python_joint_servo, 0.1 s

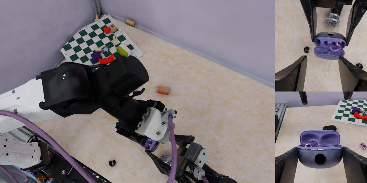R joints 28 83 23 71 -55 8, 230 -22 209, 10 99 11, 99 -10 -1, 65. L joints -40 87 93 -57 32 40, 242 16 280, 5 -74 -67, -100 -1 -7, 46. Camera 142 -5 753, 35 19 -92, 49 -87 1
right.servo_j([0.497, 1.446, 0.405, 1.238, -0.956, 0.144])
right.gripper.move(0.065)
left.servo_j([-0.695, 1.526, 1.630, -1.002, 0.555, 0.703])
left.gripper.move(0.046)

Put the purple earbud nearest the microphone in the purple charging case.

right.gripper.move(0.023)
left.servo_j([-0.686, 1.484, 1.596, -0.812, 0.349, 0.523])
